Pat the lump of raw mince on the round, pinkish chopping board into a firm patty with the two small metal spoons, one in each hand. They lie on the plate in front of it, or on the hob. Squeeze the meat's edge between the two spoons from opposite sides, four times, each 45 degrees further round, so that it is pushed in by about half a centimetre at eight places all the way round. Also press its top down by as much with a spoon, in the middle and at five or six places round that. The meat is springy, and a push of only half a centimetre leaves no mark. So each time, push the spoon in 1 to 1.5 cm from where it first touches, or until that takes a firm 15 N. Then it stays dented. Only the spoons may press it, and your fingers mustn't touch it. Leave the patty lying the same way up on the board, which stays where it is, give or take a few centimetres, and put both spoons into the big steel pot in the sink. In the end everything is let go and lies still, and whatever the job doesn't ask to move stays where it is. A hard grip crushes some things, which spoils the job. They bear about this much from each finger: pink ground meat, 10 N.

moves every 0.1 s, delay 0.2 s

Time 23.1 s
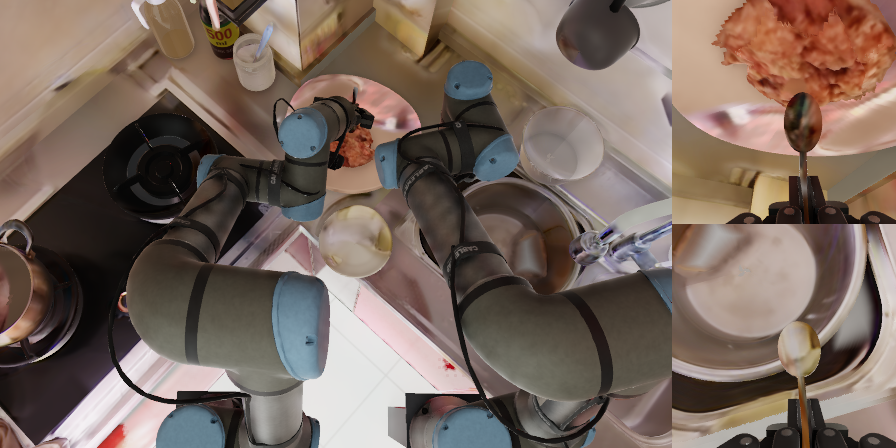C573 R566786354513596477421496439008 L512774397529578556408507538007

R541517461495476489493 L499514497
R539518465496477489493 L499509498
R534519471497482492493 L500495499
R529520476498486493493 L500485500
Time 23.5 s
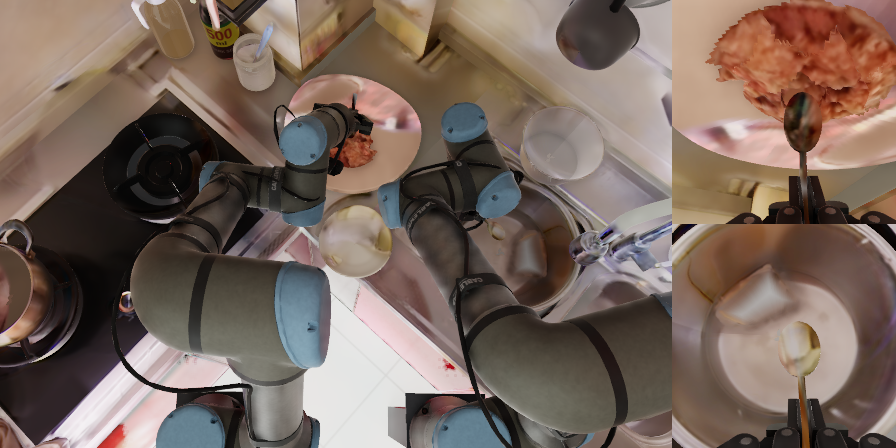C573 R582792339534591477443500418008 L512778396529578556408507538007

R524526481499491496493 L502482505
R522530484499494496493 L504484510
R519537487499496497493 L507492515
R518540489499496498493 L508498518
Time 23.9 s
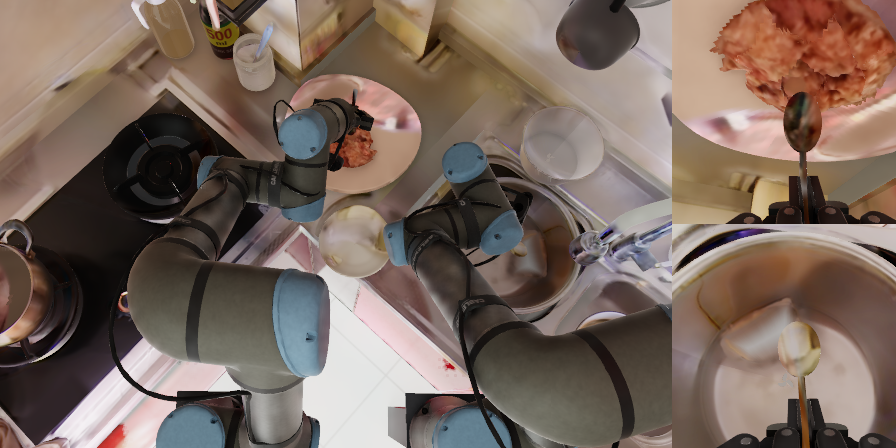C573 R591801331543588481456502410008 L513773398529578555408507538007

R515540490500497499493 L506507512
R512537492500498499493 L502513503
R507529493 L500517496
R504522495 L499518496
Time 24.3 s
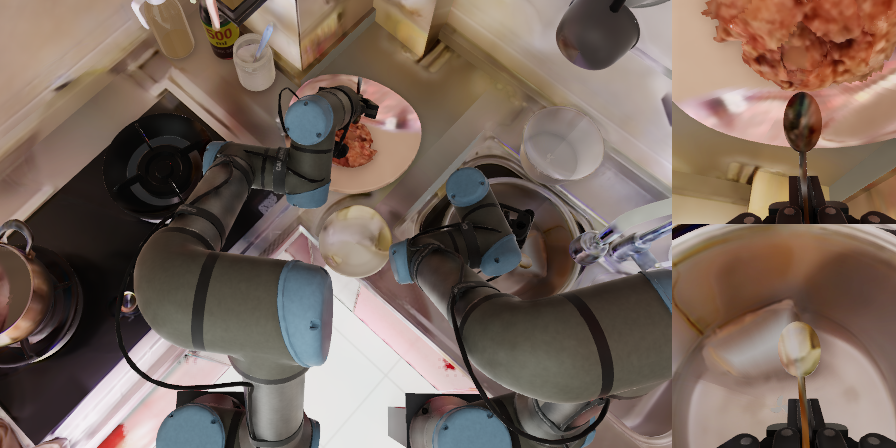C573 R597815327546587483459503409008 L515774402529578556408507538007

R501515496 L499513497
R501513497 L499509498
R501510497 L500494500
R500508498 L501483502
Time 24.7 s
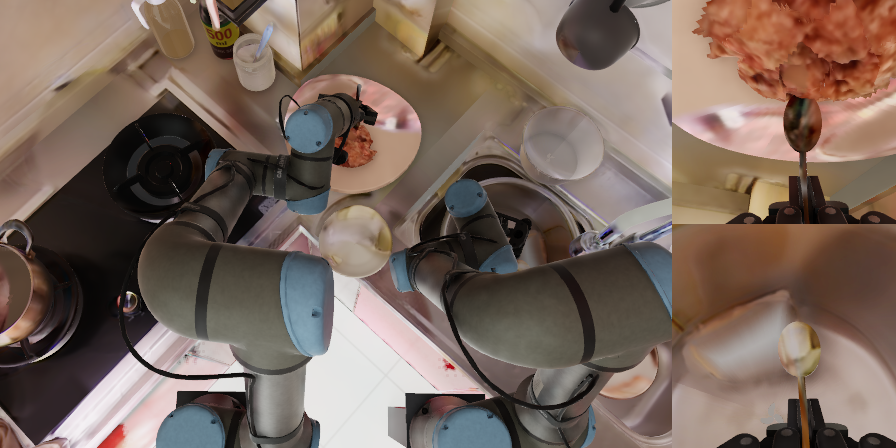C573 R598821326546587483460503409008 L514779402529578556408507538007

R500504499499500499523 L497480502
R500502499499500499523 L493484501
R500500500499499500523 L481492497
R500500500500499500512 L473496494
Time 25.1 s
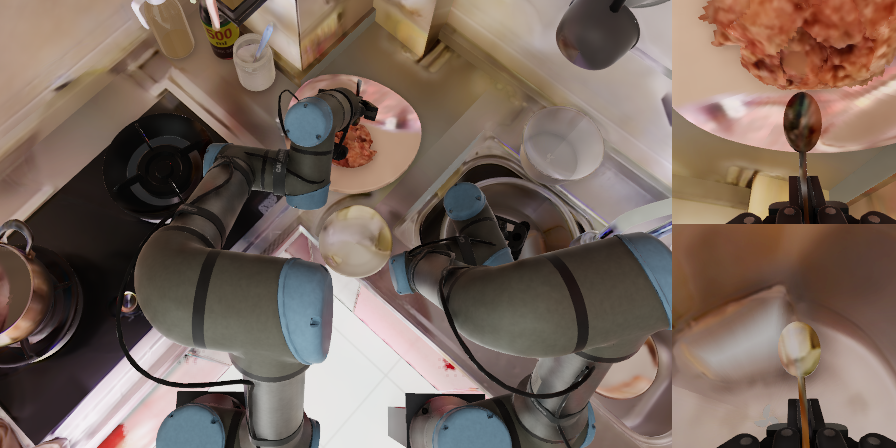C573 R598823325547587482460503409018 L513774402529578555408507538007

L478505494
L491511495
L499516497
L499519497
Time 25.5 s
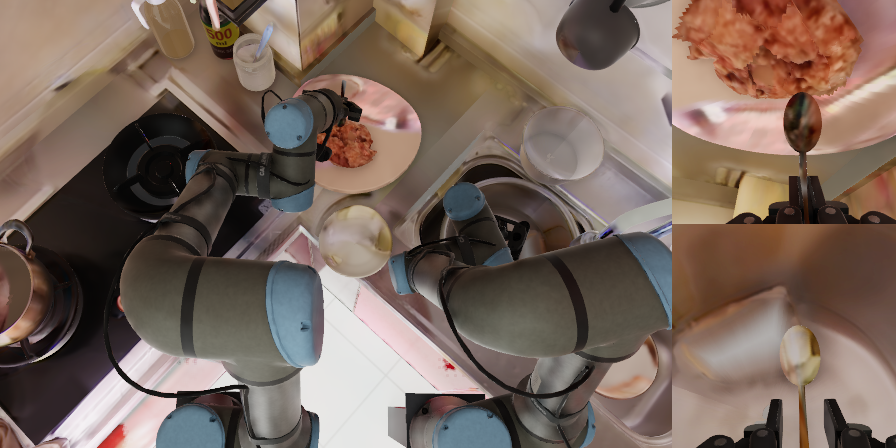C573 R598823325547587483460503408031 L506774401529578556408507538007

L500514498
L500509497
L500497499
L501490500
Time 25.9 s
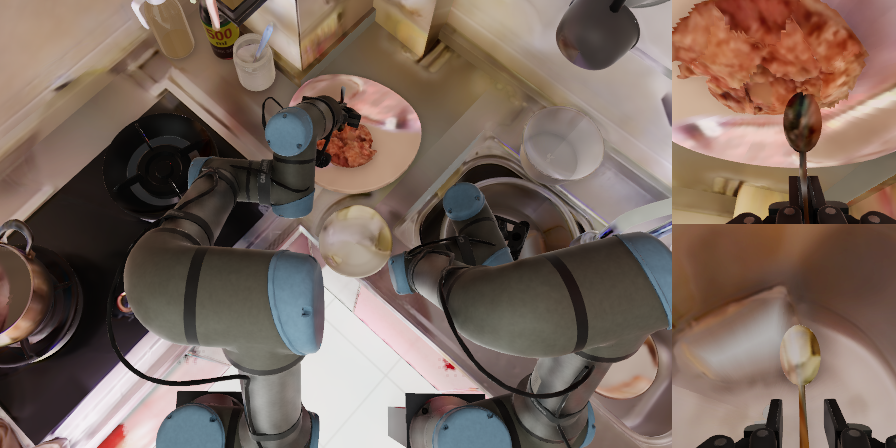C573 R598823325547587483460503408031 L506779400529578556408507538007

L501483501
L501480503
L501486502
L501493501
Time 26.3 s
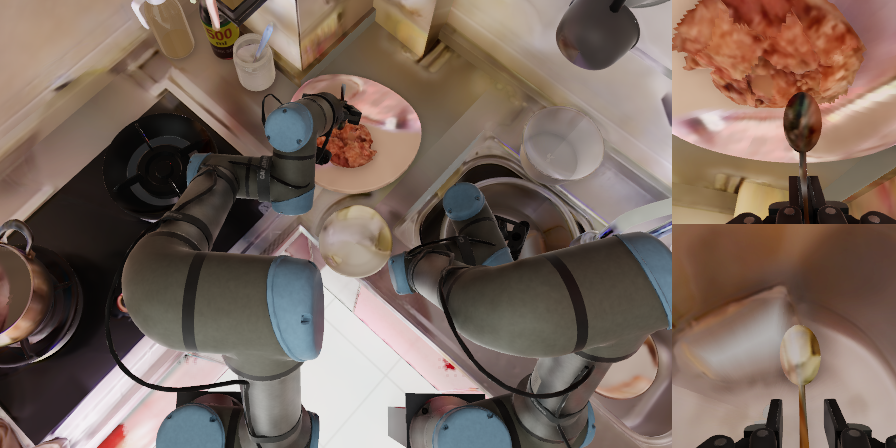C573 R598823325547587483460503408031 L506774401529578555408507538007

L501498499
hold
hold
hold
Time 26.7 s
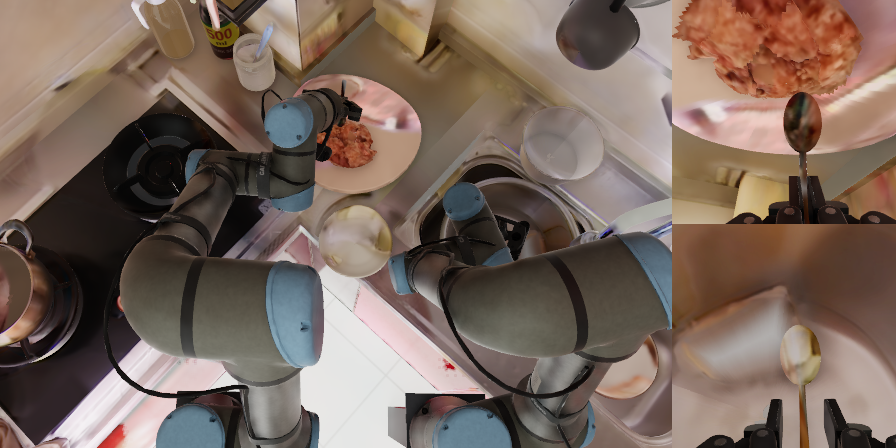C573 R598823325547587483460503408031 L507773401529578555408507538007

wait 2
R495495499 L499500492
R490489499500500501500 L499500484
R480477498501500503500 L499500477
R473469497502500505500 L499500476501500500493
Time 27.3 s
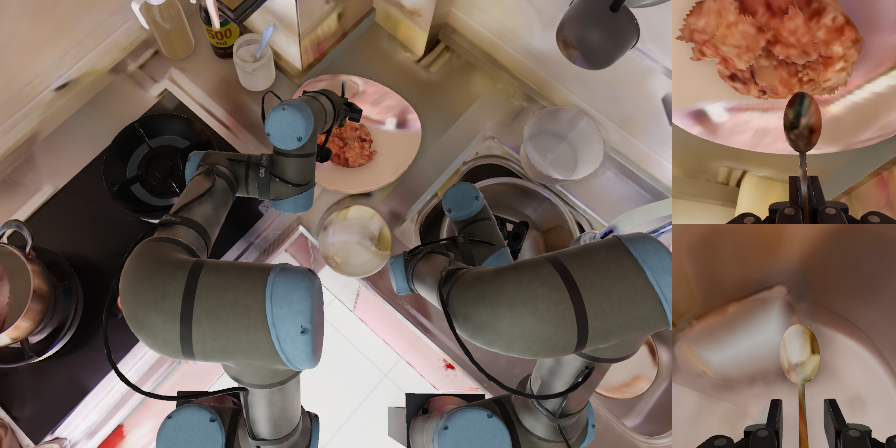C573 R596821325547587483461503408031 L506773398529578555408507538007

R467461496503500506500 L499506483
R466458495503500506500 L499512491
R469456494503500506500 L500517497
R473456494503500507500 L499520497
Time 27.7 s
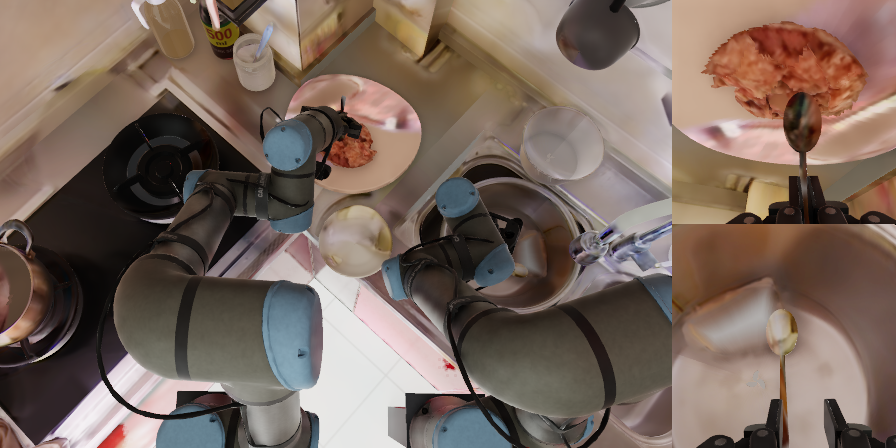C573 R586809324541590485460503408031 L506774392529578556408507538007

R483461491503501507500 L499515498
R490466488503501507500 L499510498
R497470473503503507500 L500495501
R500471460502504507500 L500484503
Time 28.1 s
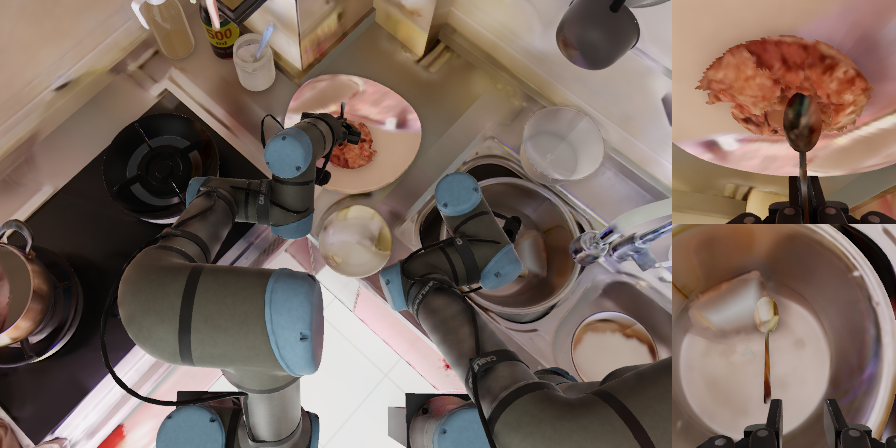C573 R578794321533594489460503409031 L506778391529577557408507538007

R502473446503506508500 L505481502
R502474441503507508500 L510486500
R502477442504507508500 L521494495
R503478447503507507500 L529497492
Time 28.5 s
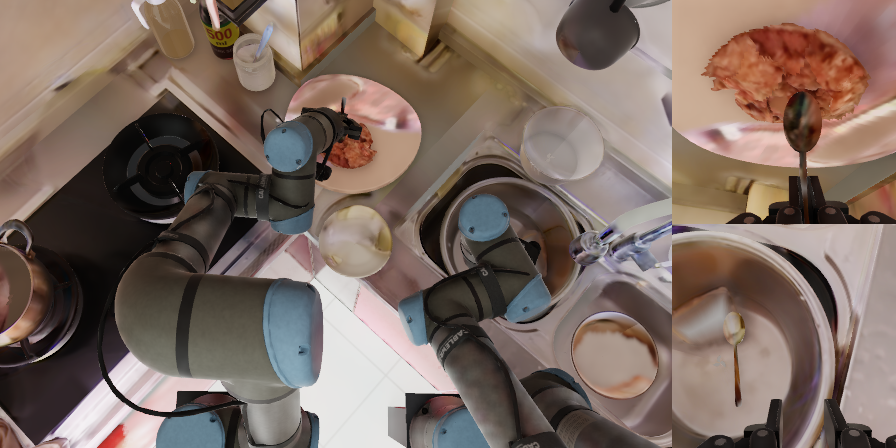C573 R578784303523597490454502411031 L508773391529578556408507538007

R512480454503506507500 L521506491
R521480459503506508500 L508513494
R539481462504507508500 L498520497
R550481462505507508500 L499520498
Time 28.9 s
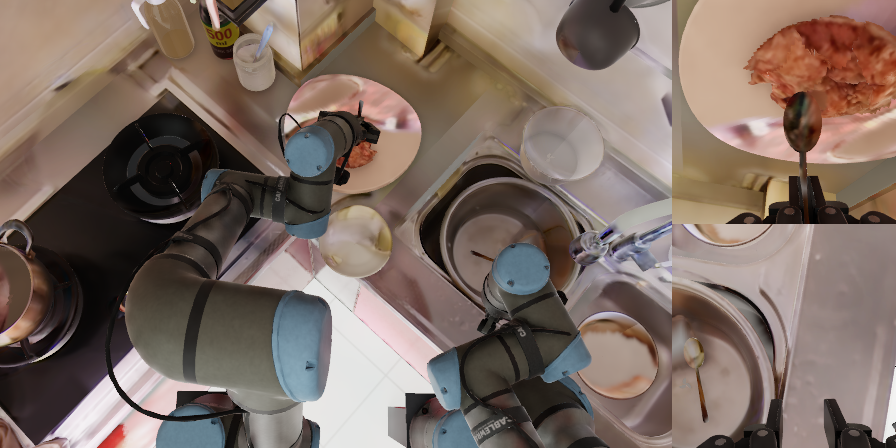C573 R582776286513599493447501415031 L515774389529578556408507538007

R557482466505507507500 L499515499
R555483470504506507500 L499510499
R544488479503504505500 L500495500
R533492484502503504500 L500483501
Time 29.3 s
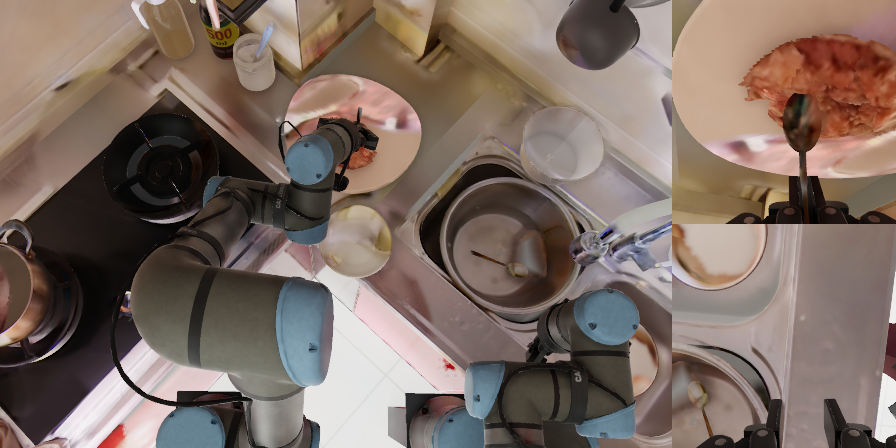C573 R601769273503600498439500420031 L515779388529577557408507538007

R515496493 L502480506
R506498497 L504485511
L508494516
L511499518
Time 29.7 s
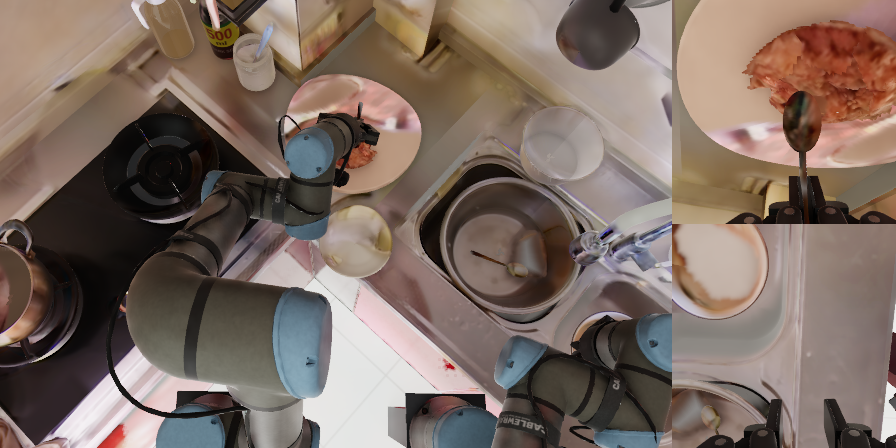C573 R609767269500600500438500422031 L515773390529578556408507538007

L508508512
L503515503
L499520497
L499521497
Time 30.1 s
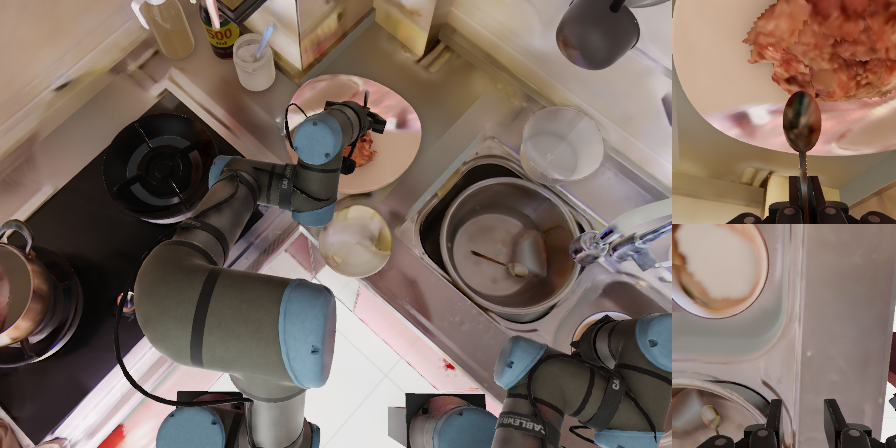C573 R610767269500600500438500422031 L518774394529578556408507538007

L499515498
L499510498
L500494501
L500483503
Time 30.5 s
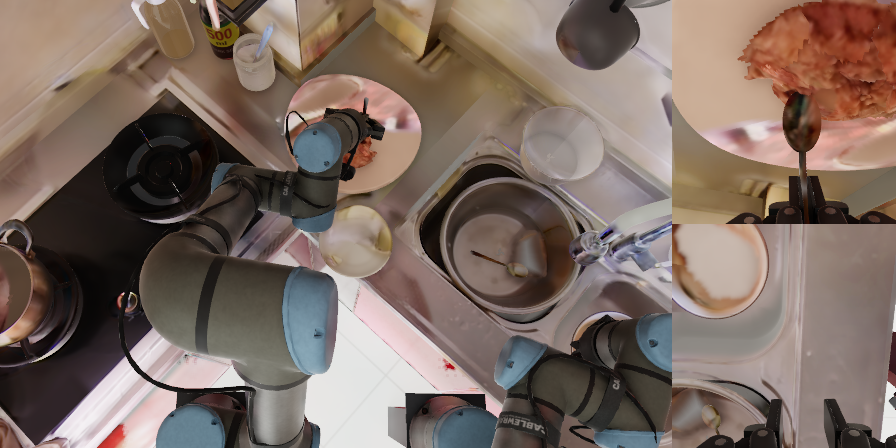C573 R609767269500600500437500422031 L518779394529577557408507538007

L500474504
L500474503
L500480502
L500484501
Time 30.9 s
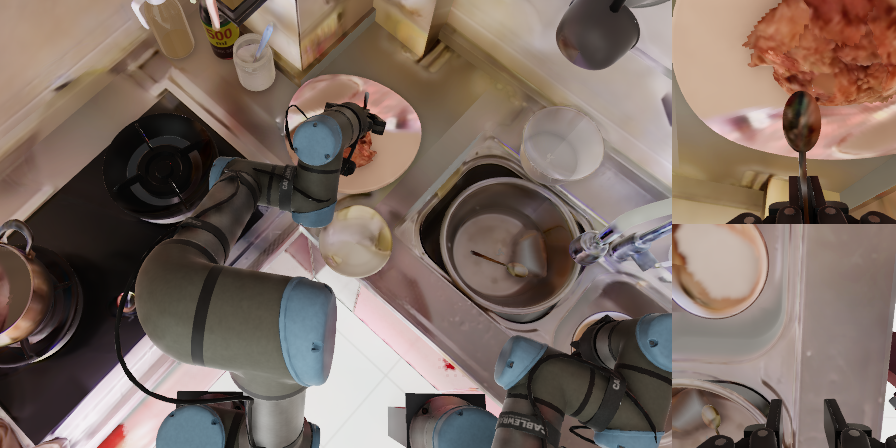C573 R609767269500600500437500422031 L518772394529578556408507538007

L500492500
L500496500
hold
hold
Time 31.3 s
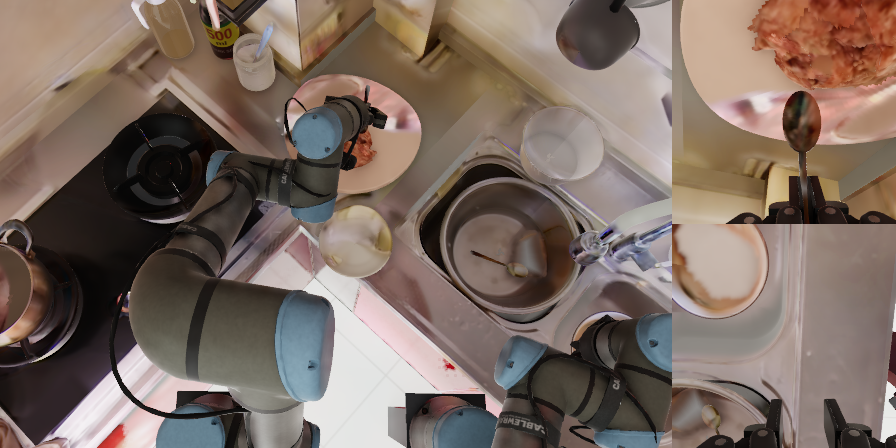C573 R609767269500600500437500422031 L518768395529578556408507538007

L505494497498498501493
L510488493496495502493
L519483486492491502493
L524483482490488502493
L531492477487485502493
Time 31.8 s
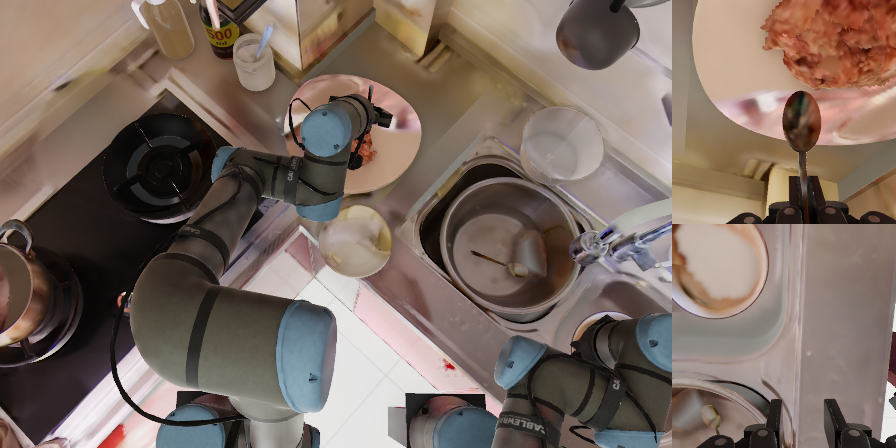C573 R609767269500600500437500422031 L521765392524581554406507532007

L534502474486483503493
L541514469483480501493
L546520465481478500493
L551525462479476498493
